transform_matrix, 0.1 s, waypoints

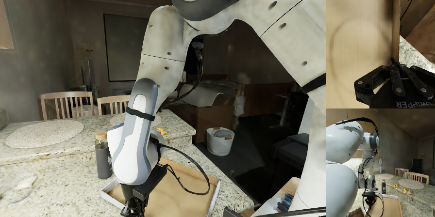R 371 220 -92, -22 -10 -97, -42 91 0, 4. Camera -4 403 443, 78 -55 -30, -57 -82 2
matrix: -0.879 -0.424 -0.221 0.371 -0.411 0.906 -0.102 0.220 0.243 0.001 -0.970 -0.092; gripper: 0.004

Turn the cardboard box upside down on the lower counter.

matrix: -0.924 -0.254 -0.285 0.376 -0.304 0.941 0.147 0.206 0.231 0.222 -0.947 -0.014; gripper: 0.001
